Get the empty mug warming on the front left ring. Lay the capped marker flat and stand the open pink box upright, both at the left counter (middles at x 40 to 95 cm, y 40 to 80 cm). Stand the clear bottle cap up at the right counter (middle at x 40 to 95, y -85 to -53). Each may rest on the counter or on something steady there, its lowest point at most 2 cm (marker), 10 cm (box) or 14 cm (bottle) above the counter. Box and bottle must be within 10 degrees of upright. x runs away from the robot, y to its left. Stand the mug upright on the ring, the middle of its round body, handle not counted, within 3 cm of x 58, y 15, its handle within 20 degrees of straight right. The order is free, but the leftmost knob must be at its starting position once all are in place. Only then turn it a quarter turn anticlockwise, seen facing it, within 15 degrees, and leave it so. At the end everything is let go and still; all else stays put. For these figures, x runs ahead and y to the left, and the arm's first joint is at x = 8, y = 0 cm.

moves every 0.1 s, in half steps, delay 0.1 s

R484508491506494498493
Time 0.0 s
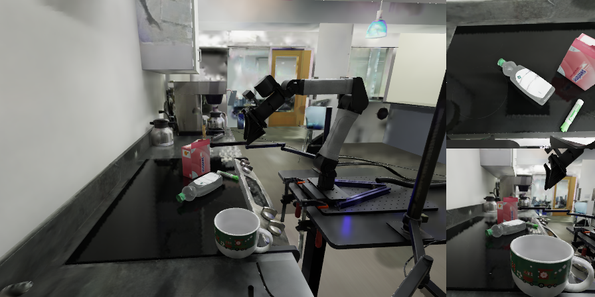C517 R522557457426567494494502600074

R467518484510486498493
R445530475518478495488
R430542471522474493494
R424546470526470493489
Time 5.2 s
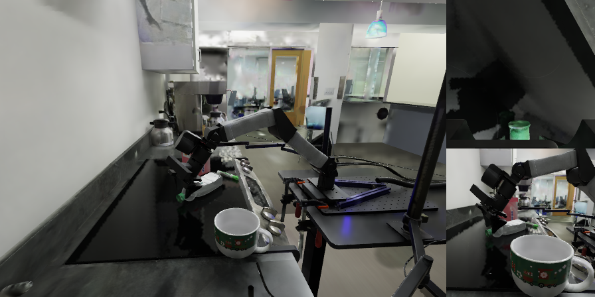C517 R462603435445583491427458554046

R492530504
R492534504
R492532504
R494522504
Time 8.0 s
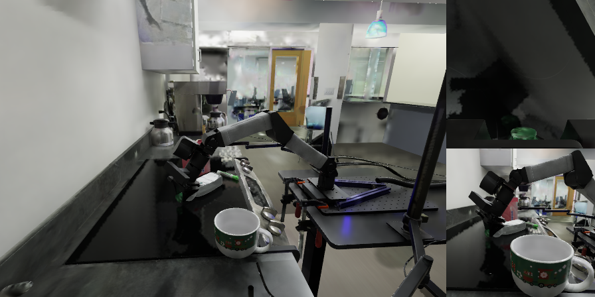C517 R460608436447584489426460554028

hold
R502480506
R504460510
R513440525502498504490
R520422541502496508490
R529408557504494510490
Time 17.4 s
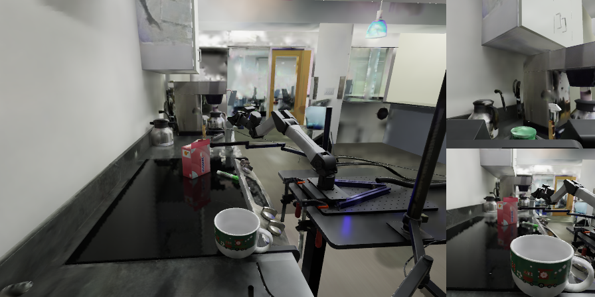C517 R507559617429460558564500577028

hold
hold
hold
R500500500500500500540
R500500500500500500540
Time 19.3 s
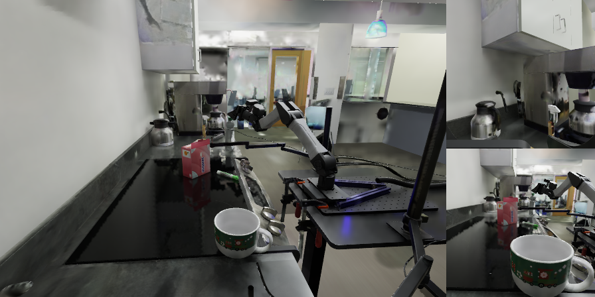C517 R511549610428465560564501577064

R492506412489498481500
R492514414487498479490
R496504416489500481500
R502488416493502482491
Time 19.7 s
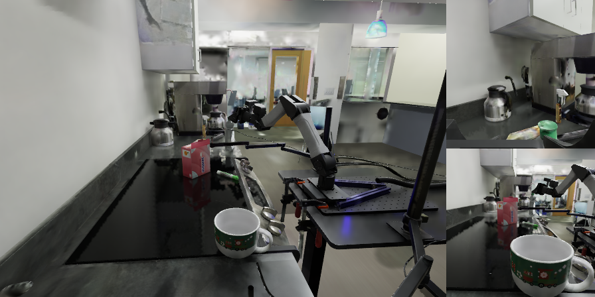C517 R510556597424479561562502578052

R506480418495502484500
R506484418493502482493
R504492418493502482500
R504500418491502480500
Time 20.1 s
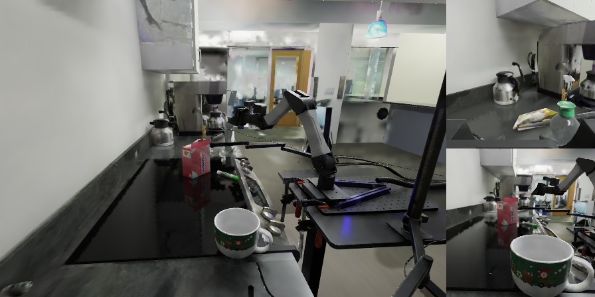C517 R509559583422490561562502579044

R506506418489502481500
R506510418489502481500
R508510420489502481500
R508510420489502481500
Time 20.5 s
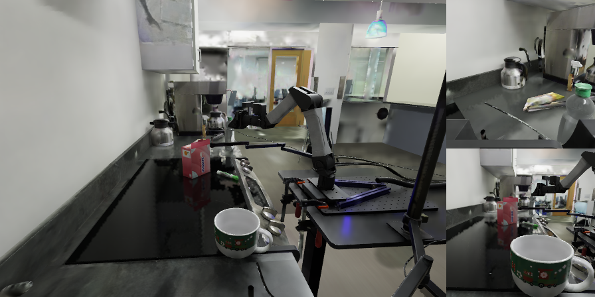C517 R509564568421504561561501579043

R508510418487502479500
R510512417487502479500
R512516417487502479500
R514520417487504479500
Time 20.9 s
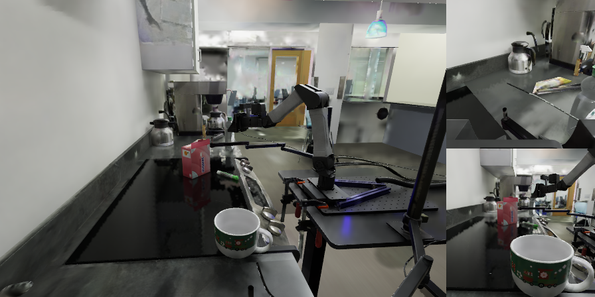C517 R508568555421516559560501580043

R514524417487504479500
R514524417485504477500
R514522417485504479500
R516522419485504479500
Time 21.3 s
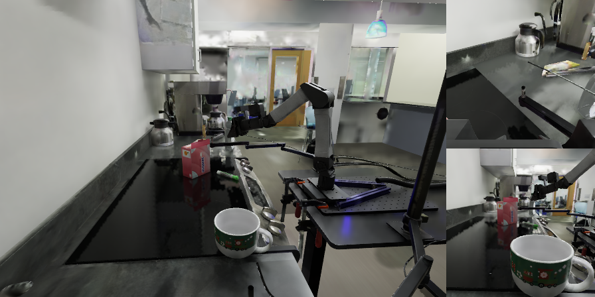C517 R507573543423527557560500580043

R518524417485504479500
R520526417483504479500
R520526417483504479500
R520526417483506481500
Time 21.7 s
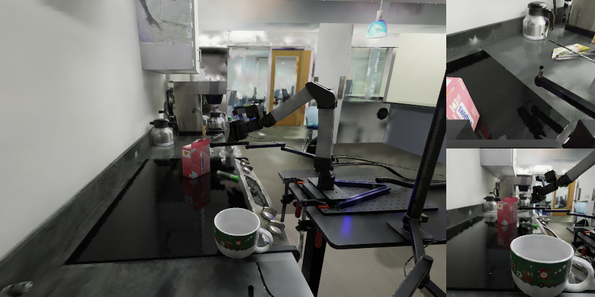C517 R507579528426541553558499581043

R520526417483506481500
R520526417483506481500
R522526419483506481500
R522522421483506481500
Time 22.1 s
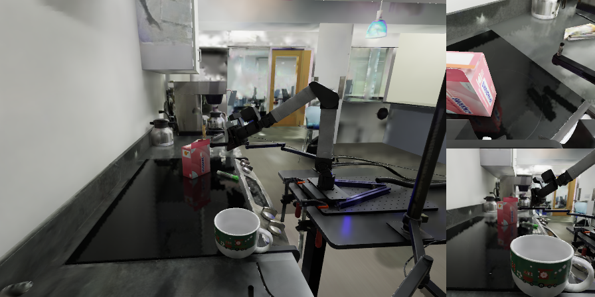C517 R507585516430551550558500582043

R520520421483506481500
R518516421485506481500
R514510427485508485500
R507498450490508491500
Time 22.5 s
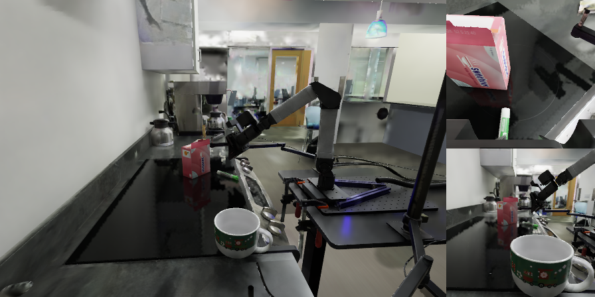C517 R509591503437563545557499582043

R504500464492508492500
R501504472492508492500
R499508472494506492500
R497508472494504494500
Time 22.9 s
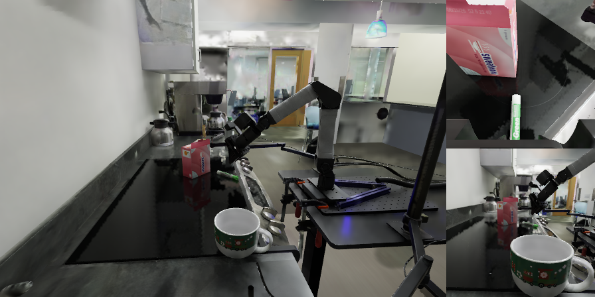C517 R510594496441568543559500581043

R499502480496502496500
R496498492
R492496500498504500500
R490500502
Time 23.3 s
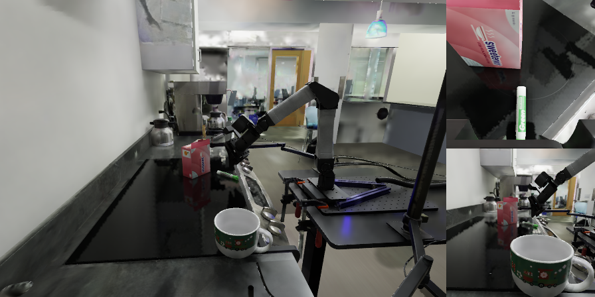C517 R510597493444572541559500581043

R488500505
R486498507
R484492507500504506500
R484486505500502506500
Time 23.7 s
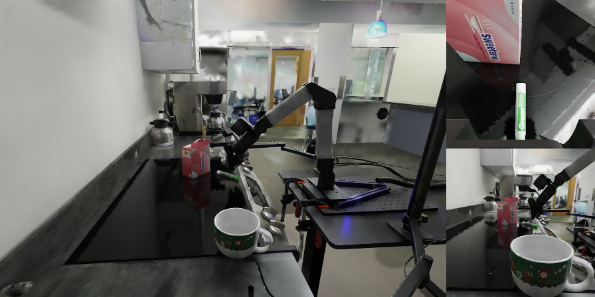C517 R510600493446573541559499580043

R484482505500502508500
R484480505500502508500
R484478503500502508500
R484478503500502508500
R486480503500502508500
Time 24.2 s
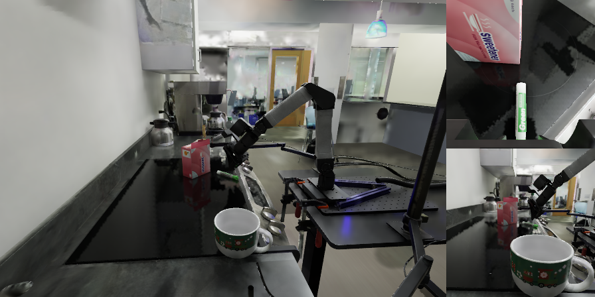C517 R510600493446573541560499580043

R490484502500502506500
R496490500
R498492500
R500494502
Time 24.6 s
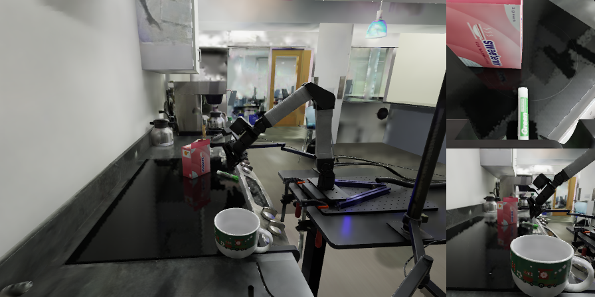C517 R508599493444572541560501580043

R500494502
R500496500
R500496500
hold
R500496500
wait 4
R500502502
R498508504
R494514506
R492518506
R492524506
R494532508
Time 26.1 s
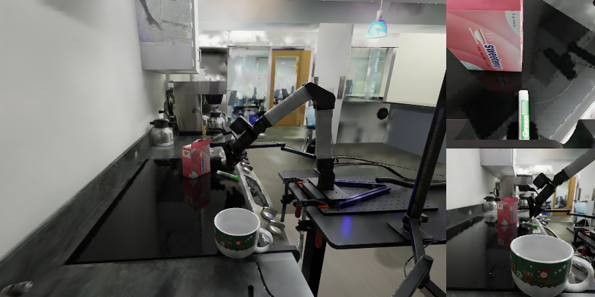C517 R507598493443570542561502580043

R496536506
R498542506500498494500
R500546506500498492500
R500546506500498492500
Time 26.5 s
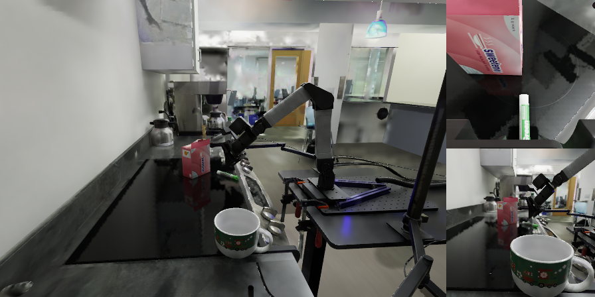C517 R505599494442569543561503579043

R500550506500498492500
R500550506500496492500
R500548506500496492500
R502550506500496492500
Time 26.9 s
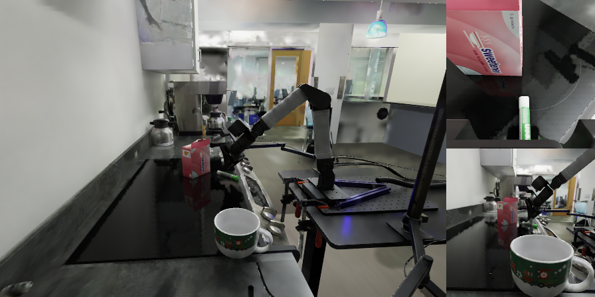C517 R504601495442569543561502579043

R502548504498496492500
R502548504498496492500
R502550502498496492500
R502550502498496492500
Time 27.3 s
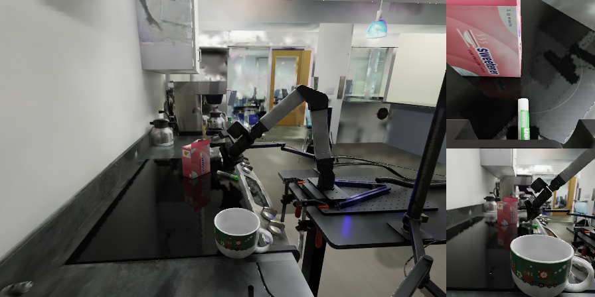C517 R503603497442569543562502579043

R502552502498496492500
R504548502498496492500
R506544500498496492500
R506538498498494492500
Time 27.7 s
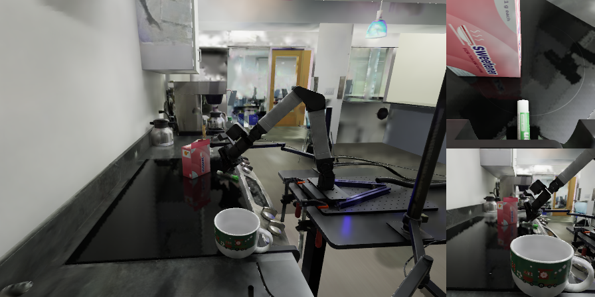C517 R503606497442569543562502579043

R508536498498494492500
R510538498498494492500
R510538498498496492500
R512534495498496492500
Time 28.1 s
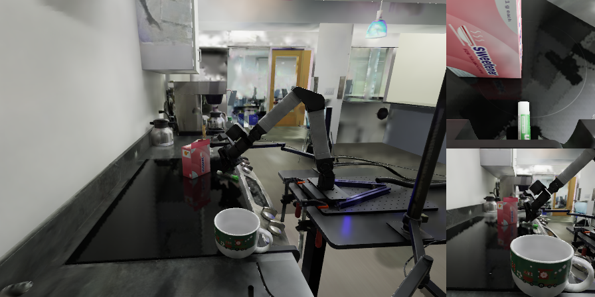C517 R502606498442569543561502579043

R512526495500498492500
R508514496
R504504498
hold
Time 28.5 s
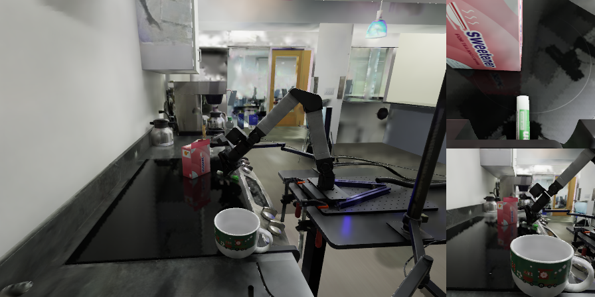C517 R503610497444571542560501580043

hold
R502500500500500500460
R500498500500500500460
R500498500500500500471
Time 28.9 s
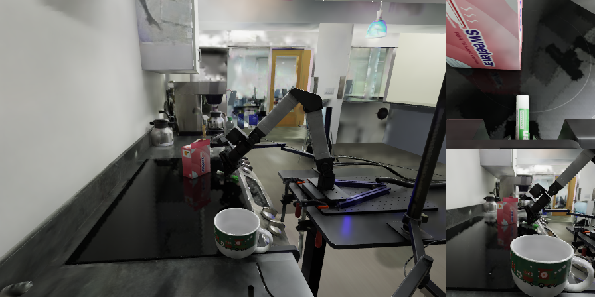C517 R504611497444572542560501580015

R500498500500500500486
R500498502500500500486
R500498502500500500486
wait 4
R500478492
R499460484500498500490
R504444464500496500490
R507430446500494500490
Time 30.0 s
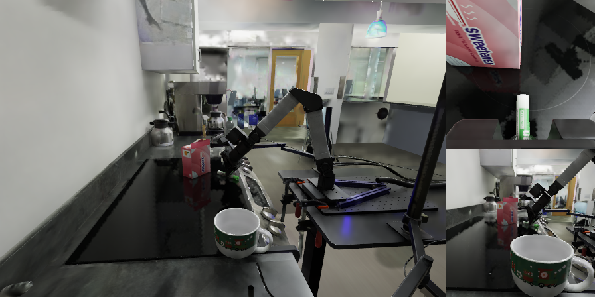C517 R505610496445573541560500580015

R504426428500492502490
R504430424500494502490
R510440423500496500490
R516448425500496498490
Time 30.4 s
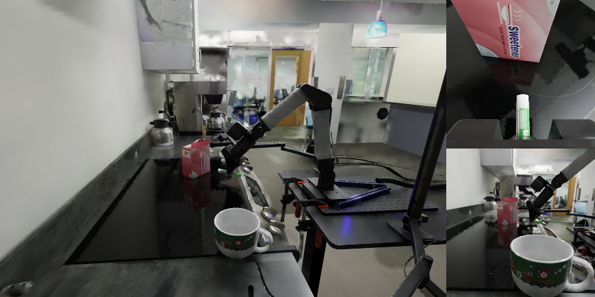C517 R506602483443574537553498585015

R518448425500498498490
R516446427500498500490
R514444427500498502490
R514442427500498502490
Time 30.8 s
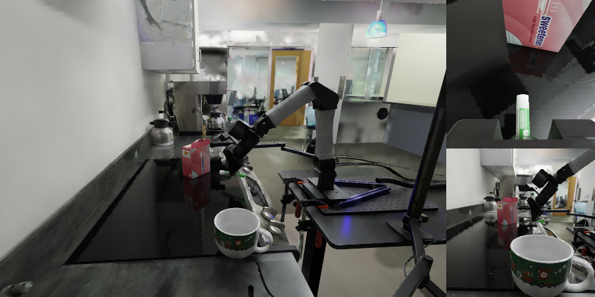C517 R509598469444576533547496588015

R514444425500498502490
R514446425498498502490
R516448425498498502490
R518448425498498504490
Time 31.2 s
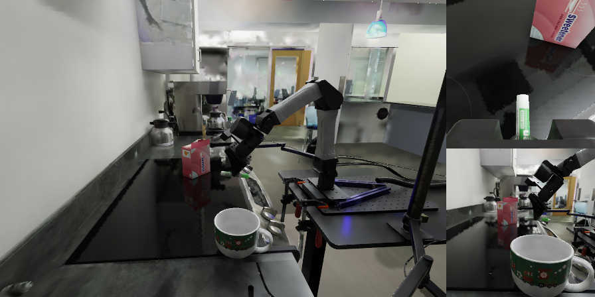C517 R511594457443577530542495591015

R516448425498496504490
R516448425496496506490
R514450425496496506490
R514452423496496508490
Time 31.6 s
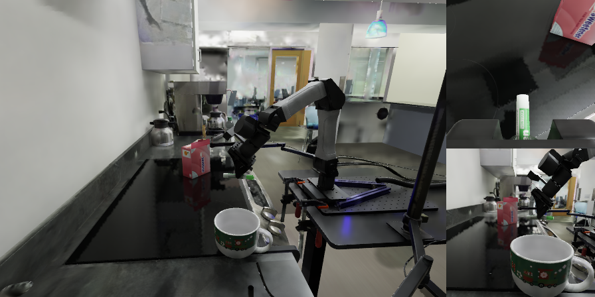C517 R514589444442577526535495593015

R514454421496494508490
R512460421494494506490
R512464423494492506490
R510470423496492506490
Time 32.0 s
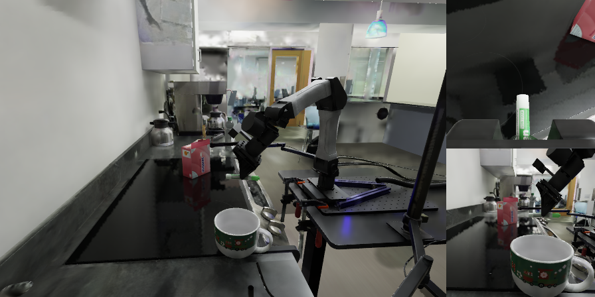C517 R517583428438576519527498596015

R510478419496492506490
R510482417496492504490
R510480417496492504490
R508476420496490506490
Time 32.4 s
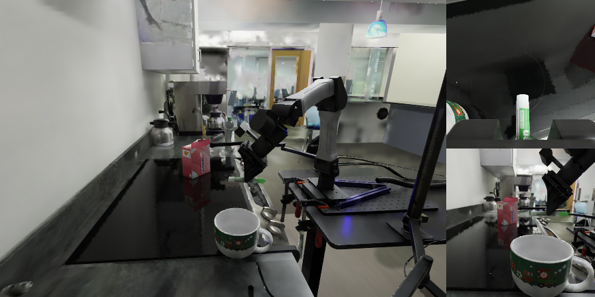C517 R519581416435575513520500598015

R508476420496490508490
R510476417496490508490
R508478418496490506490
R508478416496490506490
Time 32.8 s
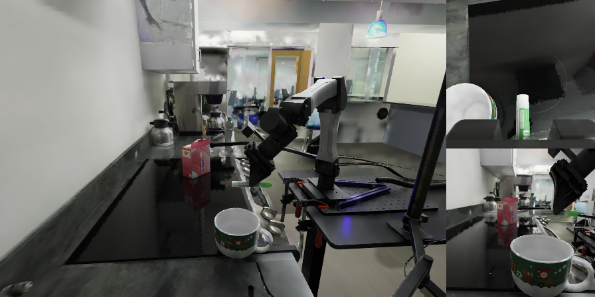C517 R521578402432573506510502599015

R508478418494490506490
R510478417496490506490
R512478417496490506490
R510478415496490506490
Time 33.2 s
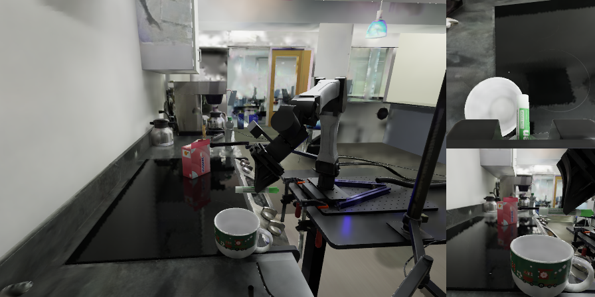C517 R523575388430572498501504600015

R510482417496490506490
R510486417496490506490
R510496417498490504490
R510506417498490504490
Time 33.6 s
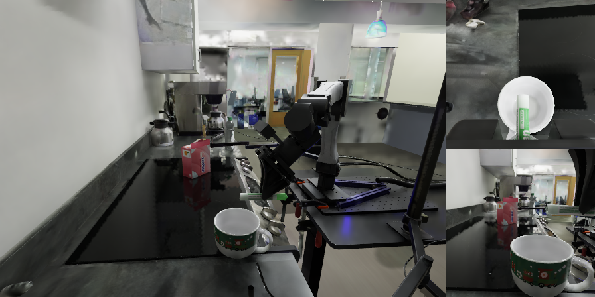C517 R525573374429569490493506600015

R508520420500492502490
R506532426502494502490
R503546432502496502490
R503554438
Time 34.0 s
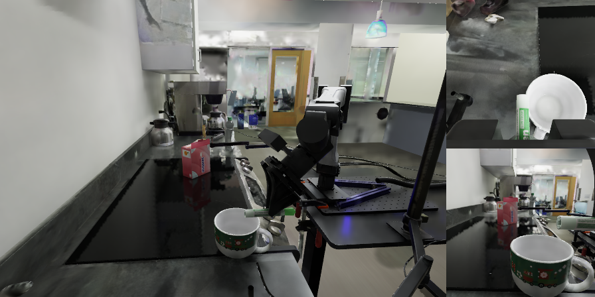C517 R527578360429569486486505599015

R499562444502500502490
R493562444500502502490
R491564444
R489564446496506502490
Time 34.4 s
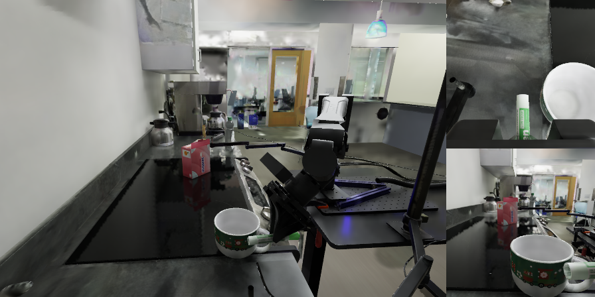C517 R528589354431572488484501599015

R489562448496506502490
R491554448496506502490
R494540460496506504490
R495532470494504504490
